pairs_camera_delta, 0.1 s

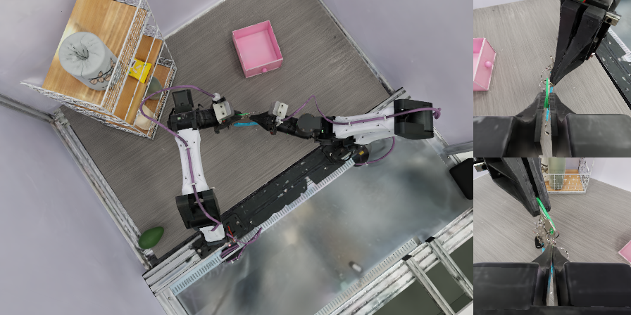R 57 -136 1040, -95 -30 13, 31 -94 10, 3. L 4 -137 1000, 93 -22 28, 27 95 -13, 3. Camera 1181, 0 -11 -99

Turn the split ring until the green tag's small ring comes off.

R: position x=-3 y=-1 z=-2 rotation rx=-0.2 ry=+0.9 rz=-0.1 grip=-3 | L: position x=+0 y=+0 z=+0 rotation rx=+0.0 ry=+0.1 rz=+0.0 grip=-3
